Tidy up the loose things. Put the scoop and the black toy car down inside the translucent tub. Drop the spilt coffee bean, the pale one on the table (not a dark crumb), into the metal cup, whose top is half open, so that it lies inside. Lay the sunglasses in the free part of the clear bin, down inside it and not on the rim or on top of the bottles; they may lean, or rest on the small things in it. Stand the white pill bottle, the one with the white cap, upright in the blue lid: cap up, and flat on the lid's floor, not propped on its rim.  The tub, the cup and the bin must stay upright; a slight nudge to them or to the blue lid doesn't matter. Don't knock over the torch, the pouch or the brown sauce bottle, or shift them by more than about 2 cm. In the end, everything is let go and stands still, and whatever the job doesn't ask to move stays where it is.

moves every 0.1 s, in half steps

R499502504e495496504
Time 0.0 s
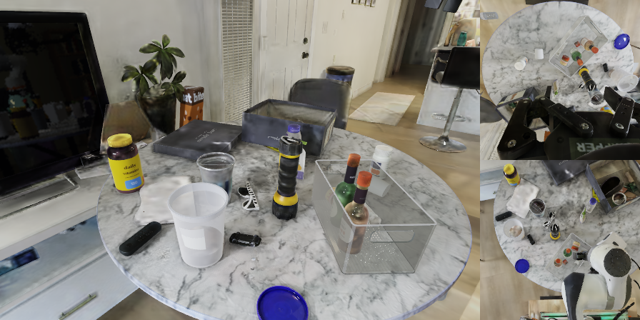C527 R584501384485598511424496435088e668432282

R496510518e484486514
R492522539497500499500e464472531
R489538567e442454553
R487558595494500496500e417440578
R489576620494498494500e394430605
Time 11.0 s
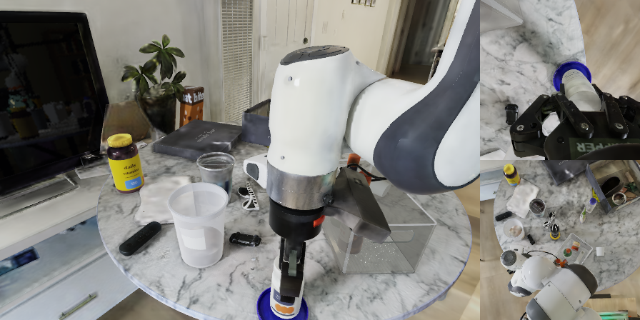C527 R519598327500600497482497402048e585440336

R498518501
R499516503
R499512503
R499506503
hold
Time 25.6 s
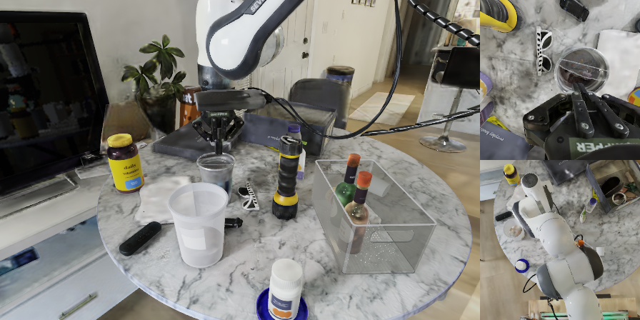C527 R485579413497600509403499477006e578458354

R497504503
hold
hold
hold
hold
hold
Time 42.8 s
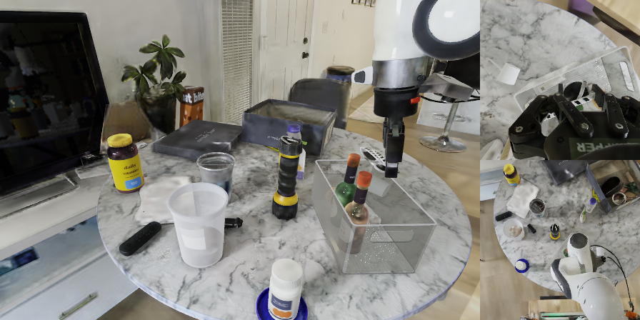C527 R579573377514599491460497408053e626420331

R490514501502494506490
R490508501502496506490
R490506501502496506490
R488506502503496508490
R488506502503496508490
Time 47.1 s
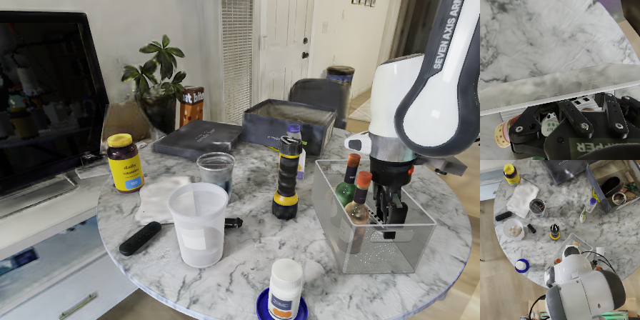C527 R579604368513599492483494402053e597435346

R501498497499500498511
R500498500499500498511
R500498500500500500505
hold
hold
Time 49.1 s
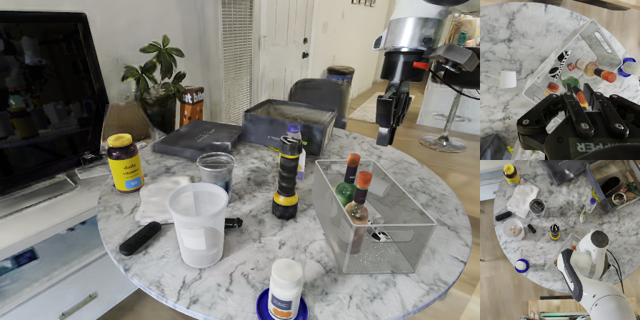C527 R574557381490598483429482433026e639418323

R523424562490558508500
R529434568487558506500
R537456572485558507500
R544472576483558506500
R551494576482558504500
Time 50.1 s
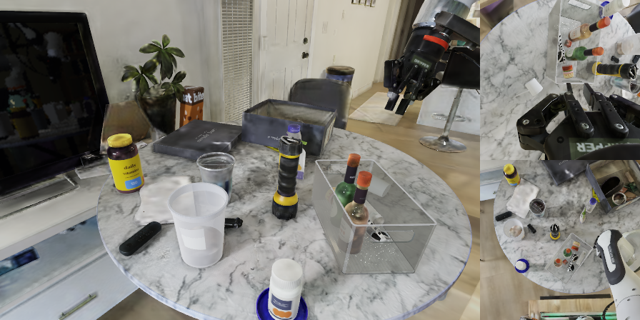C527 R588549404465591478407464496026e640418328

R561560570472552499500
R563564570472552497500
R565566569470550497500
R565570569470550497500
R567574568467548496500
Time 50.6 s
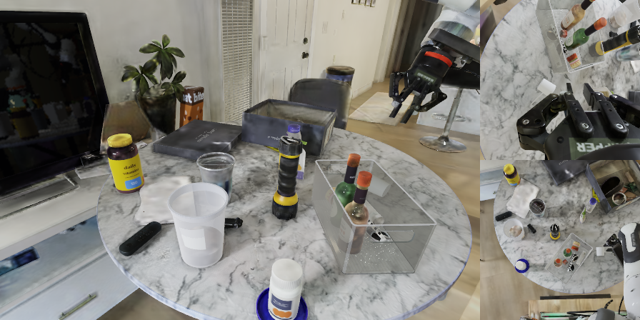C527 R597558414455586475412463531026e631422341

R571578567465548497500
R572582564465546495500
R575586561463546496500
R573590556463544496500
R573594549463544496500
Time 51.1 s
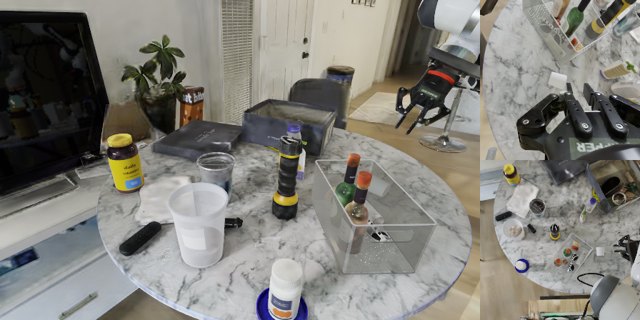C527 R608569424446580473425469559026e624431359

R568602539463540496500
R563608532463538496500
R552604525466534494500
R538606519466530494500
R525602513471528495500
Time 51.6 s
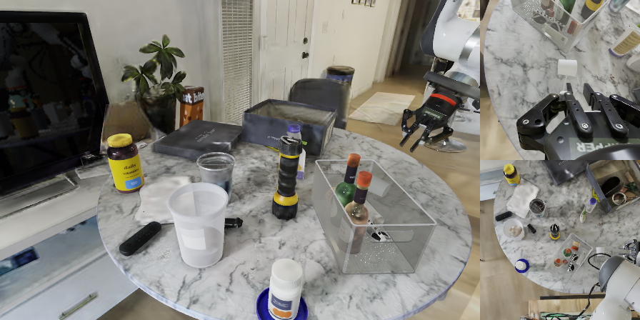C527 R616584428440575471439481577026e621444375

R518594509473524496500
R515584506476520497500
R515568506480518496500
R509556503482514497500
R506546500484512497500
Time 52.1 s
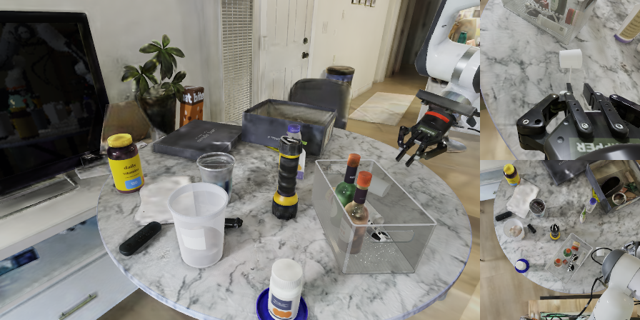C527 R617595429438572469445488583026e621453382

R501538497486512496500
R501536496488512496500
R503534495489510497500
R504536494491510497500
R504536494491510497500
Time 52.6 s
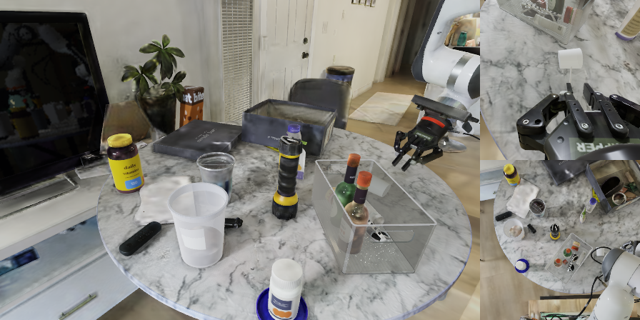C527 R615598428437571469447490584026e620456384

R507532496491510497500
R511528496490508495500
R513522500492508494500
R515520499492508494500
R514518497492508496500
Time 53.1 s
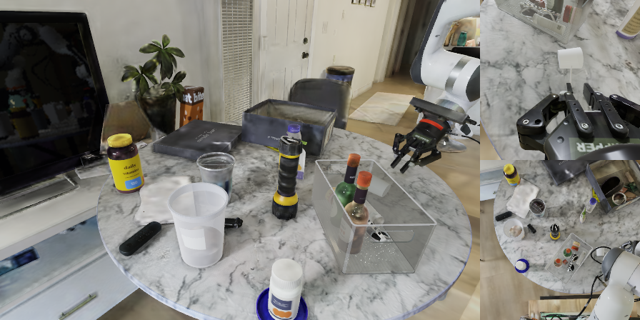C527 R614599428436571469448491585026e620457385

R514520497492508496500
R514518497494506496500
R512514498496504495500
R506510500
hold
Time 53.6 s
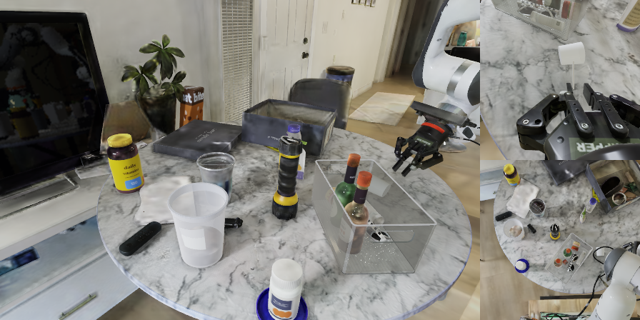C527 R616602428436571469452494587026e622459386

hold
hold
R503498495
R503496495
R501496496
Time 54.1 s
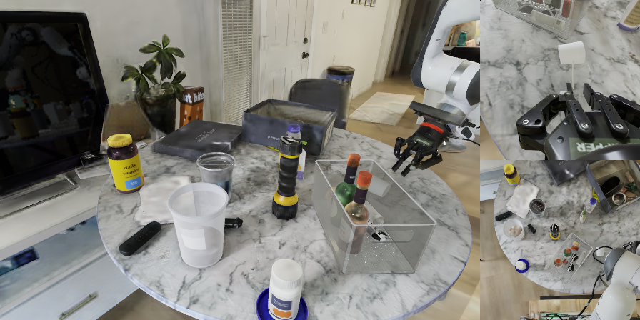C527 R616602428437571469451495587026e622459386

R501496497
R499496498
R499496498
R499496498
R489508493500498500500
R482516489
R477524487
R474528485500496500500
R478530484
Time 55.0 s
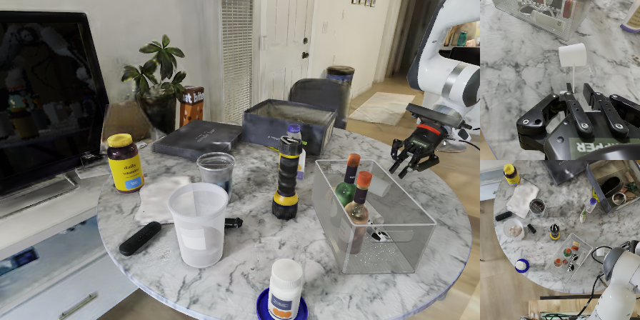C527 R613604427438571467449495586026e621459386

R480530485
R484528489
R485526492
R485526492
R485524494503500503500
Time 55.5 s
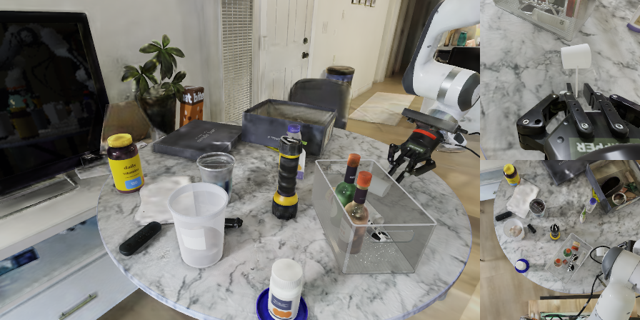C527 R611606425439571465448496585026e620461387

R488520496
R489518499
R492514503
R492514503
R492514503
R492514503
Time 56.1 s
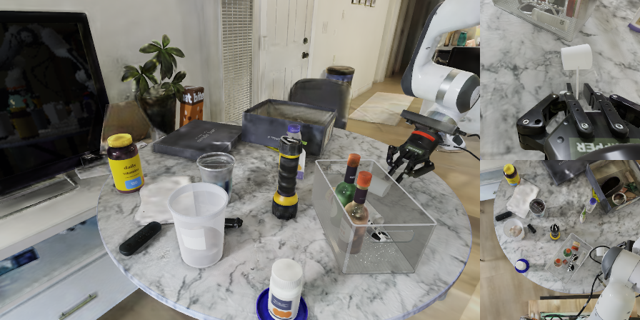C527 R610607424438571466448496585026e620461387

R494512502
R498510501
R500506500
hold
hold
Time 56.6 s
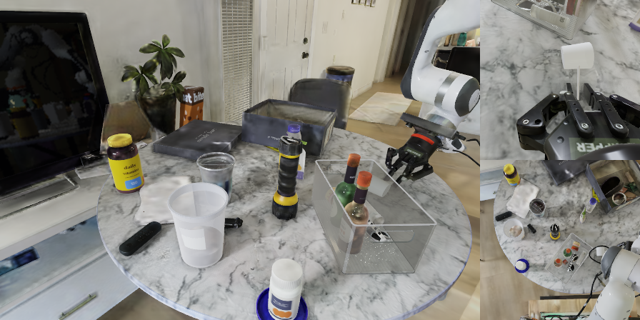C527 R610609424437571467448494585026e619462387

R501496504
R501496504
R501496502
hold
hold
R502498499499500498474
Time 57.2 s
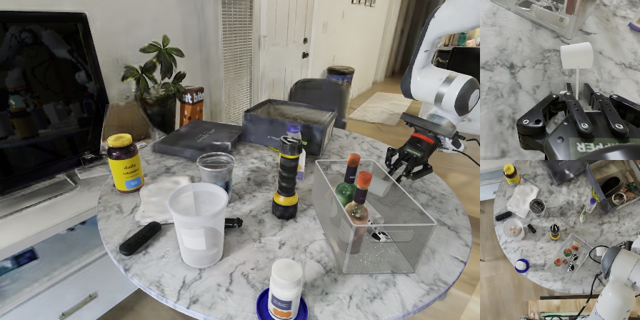C527 R609609425437571467448494585025e619462387

R502496499499500498474
R502496499499500498477
R500496500500500500486
hold
hold
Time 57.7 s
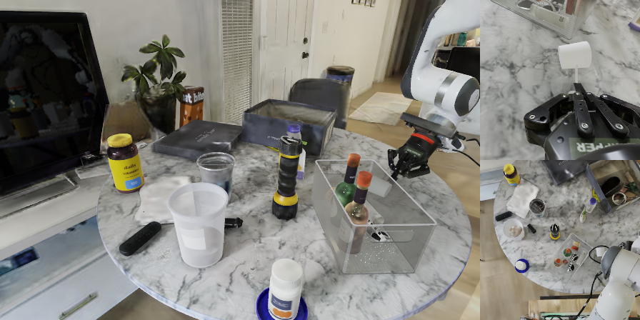C527 R610609425438571467448494585002e619462387

hold
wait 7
R500456500
R499412503
R491372503
R484344501
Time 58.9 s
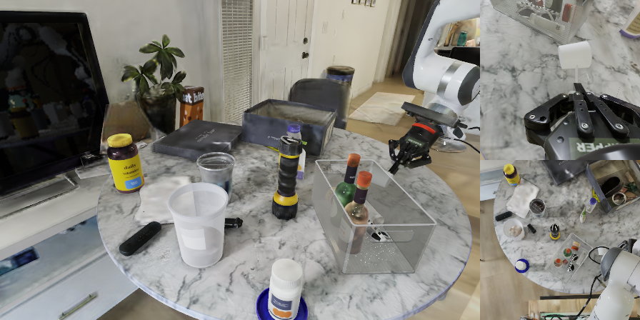C527 R610599427438571467448493585001e619457384

R484378495
R487422487
R496466480
R501494477494500500499
R504504480493500498499
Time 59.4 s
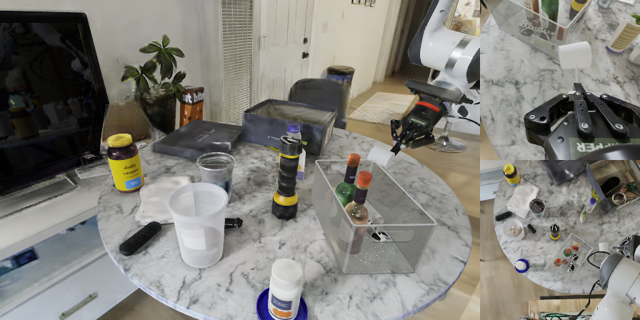C527 R608587427437571468448493585001e621447377

R503502489
hold
R499498503
R499498504
R500498506
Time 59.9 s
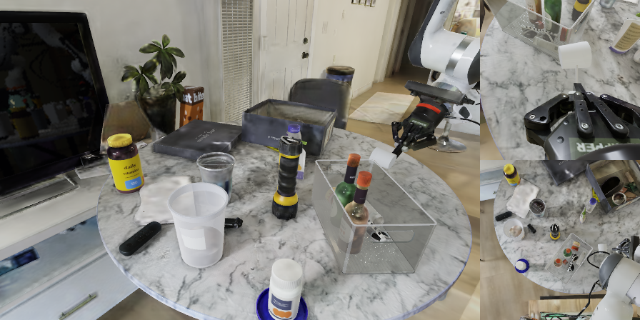C527 R608587426438571467448495585001e621447377

R500498506
R500498506
R500498506
R499500504
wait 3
R482462502
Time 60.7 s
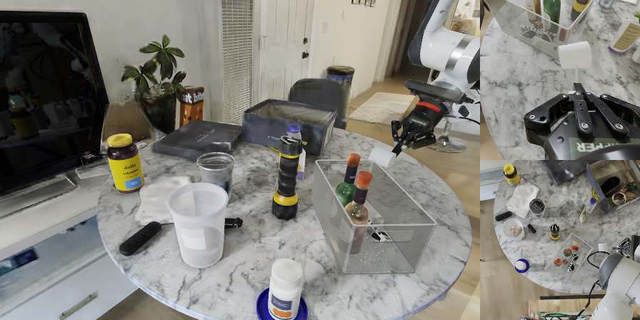C527 R608587426438571467448495585001e621446376

R463424504
R435394501
R412378496
R394384480
R385396465
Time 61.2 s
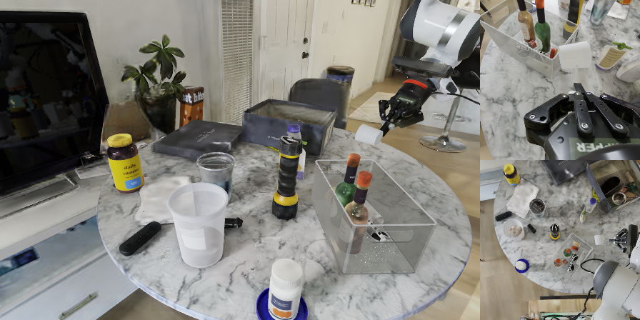C527 R594570428438570465447495585001e620438368

R395418457506502500499
R406438458509500497499
R417450460513500496499
R420458461517500494499
R422460461521498493499
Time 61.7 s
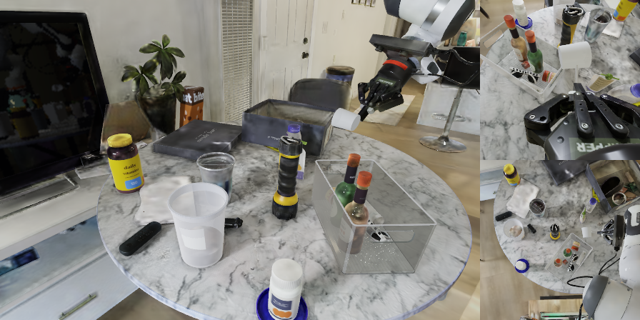C527 R576559423440573468446492584001e620430355

R422462461521498493499
R423462458523498492499
R422462456527496491499
R427464457527496491499
R426466455528494491499
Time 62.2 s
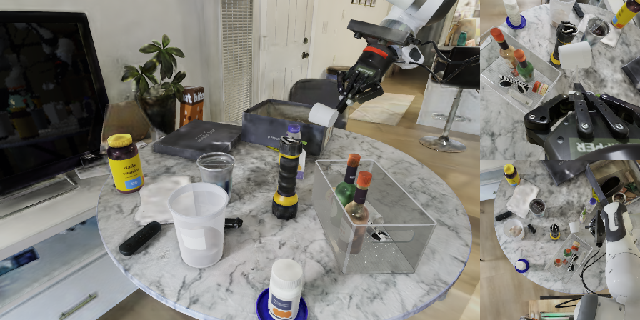C527 R559552418444579476442484580001e621424345

R428466454528494489499
R430470454530494488499
R428470454532492487499
R427472453532492487499
R429474452532492487499
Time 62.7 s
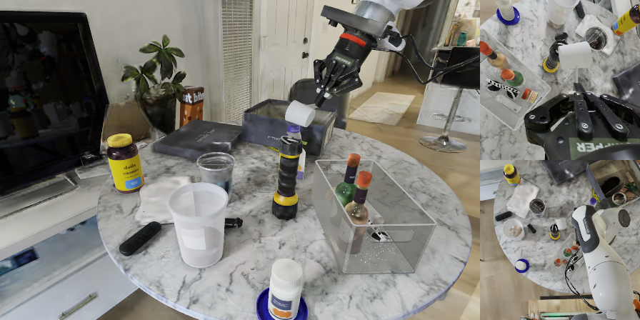C527 R543546411452587487435476572001e622421336

R430476449534490487499
R430478449533490485499
R432478449533490485499
R432480449533490485499
R432480449533488485499
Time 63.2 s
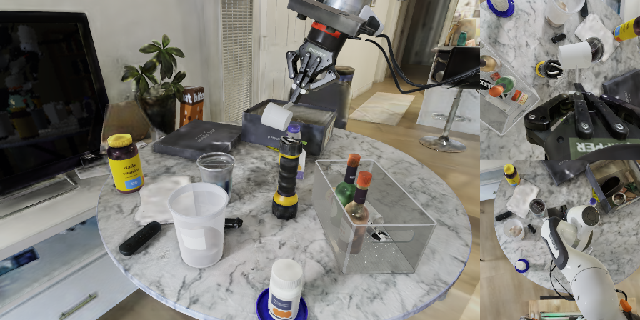C527 R528542402463593501427470562001e621421331

R432484449531488485499
R432486449529488486499
R432488449529488486499
R429488452527488487499
R423490452527488487499
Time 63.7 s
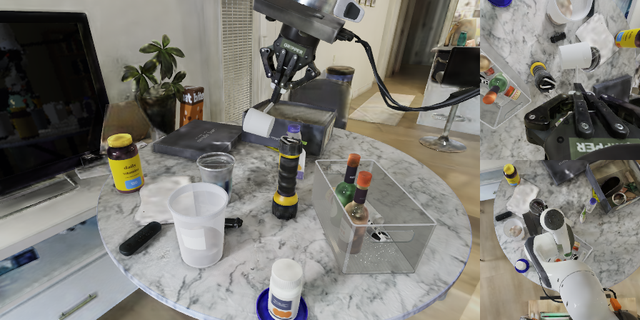C527 R516539393473595516419468549001e619421329

R417496452525486485499
R413506449523486482499
R410514446523486480499
R408518446523486480499
R408528444522486478499
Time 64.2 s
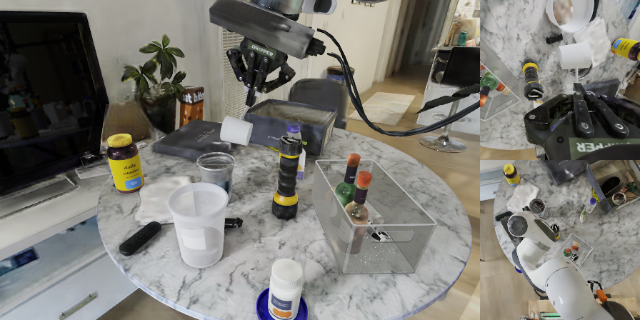C527 R503539383482593531412471537001e612423329

R410536444522486478499
R410540444520486478499
R420550449518488479499
R431556458515490482499
R442556466511490484499
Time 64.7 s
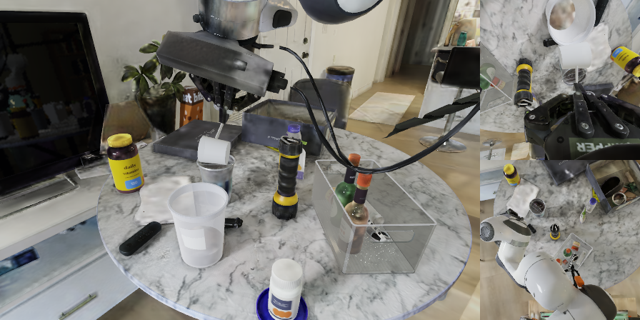C527 R491544374491590542407478528001e600428330

R453552472508492487499
R460544475507492489499
R467536477505492490499
R474528479504494492499
R478524480502494493499
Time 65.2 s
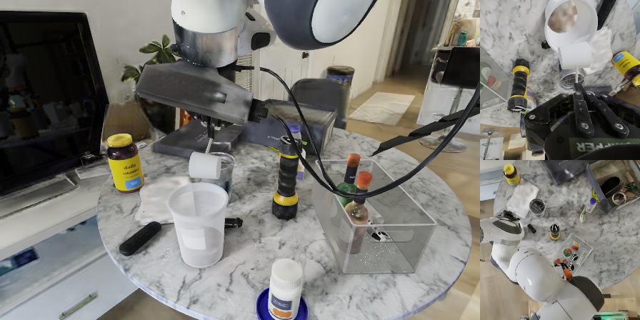C527 R486550372495588547405481524001e593433330

R481524481502494493499
R483528480500494494499
R483530480500494494499
R483530480500496494499
R486524484501496496499
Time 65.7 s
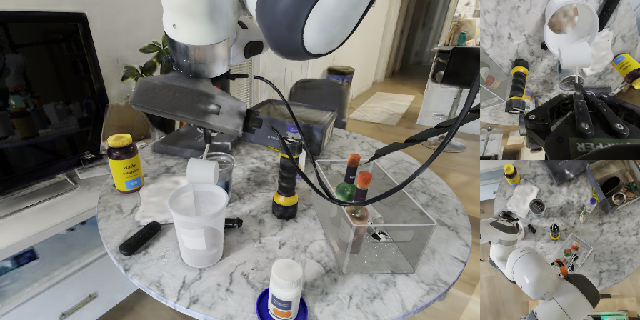C527 R485552371496587548404483523001e590435330

R488518483
R491516484
R493512485
R493512485
R494512487
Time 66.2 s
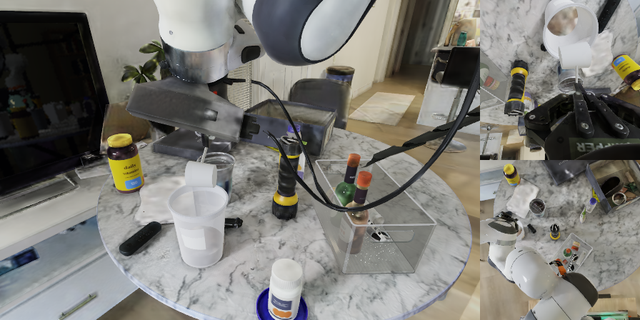C527 R484554370496587549404483522001e589436330

R495510491
R496506495
hold
hold
hold
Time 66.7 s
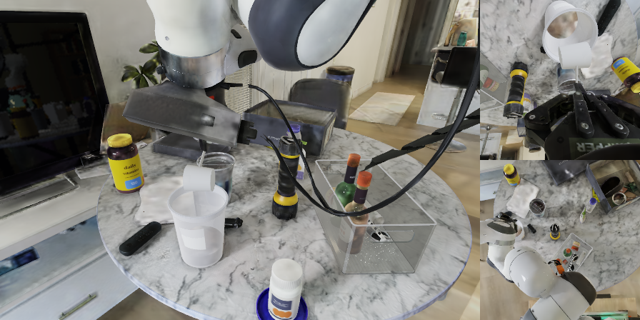C527 R483555369496587549404484522001e588437330

hold
hold
hold
hold
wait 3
R498528494502498493499
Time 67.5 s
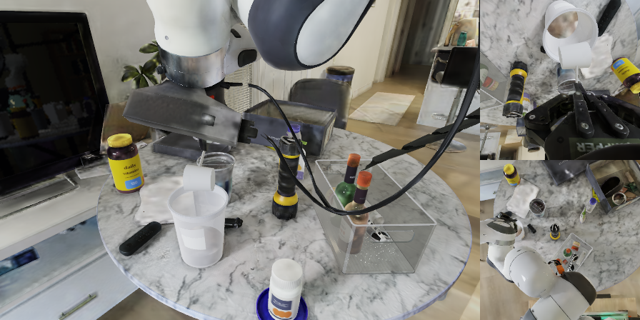C527 R483555369497587549403485521001e587437330

R490556489508496487499
R482578485511494484499
R477594487514492485499
R472594492516492486499
R475584500516494491499
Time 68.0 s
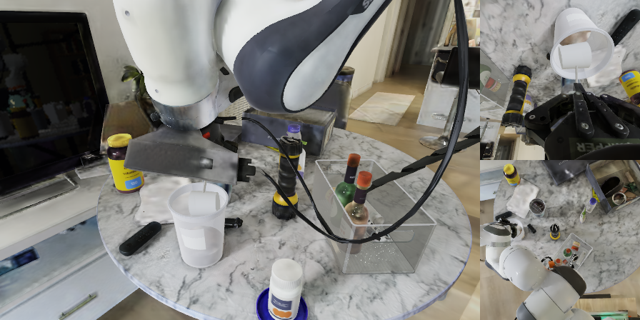C527 R484568365504586551401495516001e580444330

R477568506517496494499
R478548509514498497499
R480536509515498499499
R480528511513498500499
R482522510513498502499
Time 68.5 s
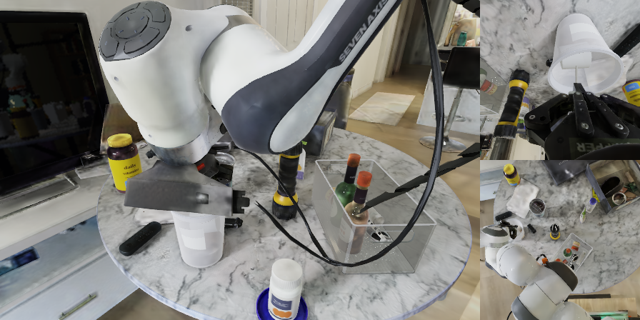C527 R482577365507584554401499514001e574451329

R484522509511500503499
R486516509511500503499
R488516508511500503499
R488516508510500505499
R488516508510500505499
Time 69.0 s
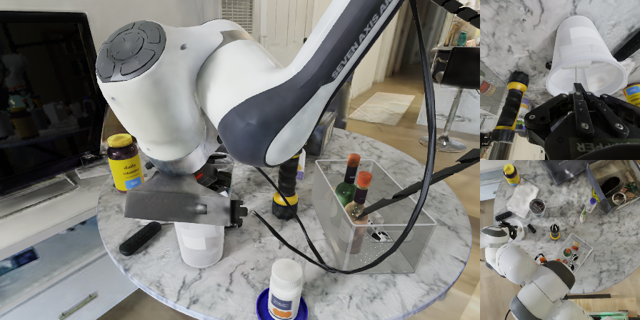C527 R482581365508583555401500514001e572453329

R489512510510500505499
R488508508510500505499
R486504509510500505499
R488502508508500506499
R488500508508500506499
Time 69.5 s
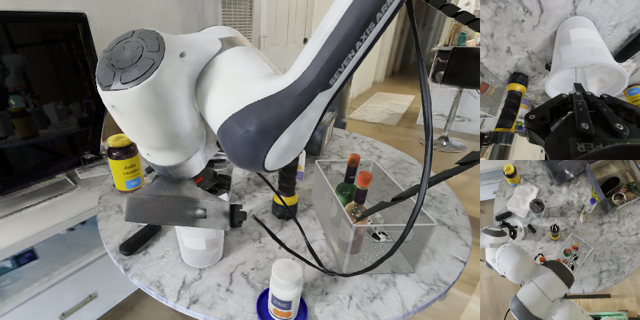C527 R482582365508583556401500514001e571454329

R490500508508500506499
R491502505508500504499
R492504501
R494502500
hold
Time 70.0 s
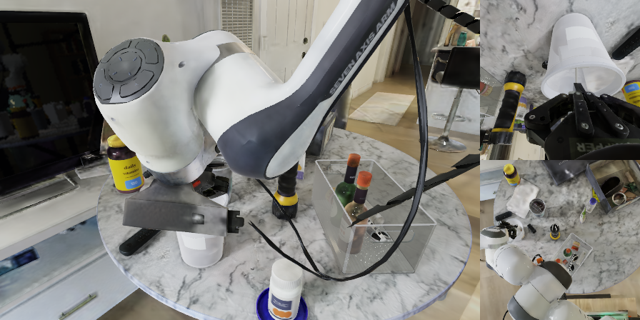C527 R480582366506581559401498514001e570455327

hold
hold
hold
hold
hold
R502500499498500501514
